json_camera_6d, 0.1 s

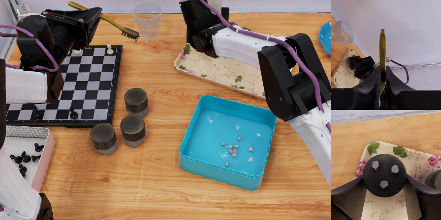R 125 -217 1093, 23 -43 88, 97 11 -20, 56. L -160 -219 874, 26 -77 59, 10 -58 -81, 7. Camera 765, -5 -62 -78
{"right": {"position": [0.125, -0.217, 1.093], "rotation": [0.010, -0.899, -0.439, 0.974, 0.107, -0.198], "gripper": 0.056}, "left": {"position": [-0.160, -0.219, 0.874], "rotation": [-0.960, -0.268, 0.077, 0.098, -0.582, -0.807], "gripper": 0.007}}

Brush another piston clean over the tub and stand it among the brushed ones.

{"right": {"position": [0.118, -0.255, 1.016], "rotation": [-0.008, -0.870, -0.494, 0.986, 0.075, -0.149], "gripper": 0.040}, "left": {"position": [-0.160, -0.219, 0.874], "rotation": [-0.961, -0.268, 0.076, 0.098, -0.582, -0.807], "gripper": 0.000}}
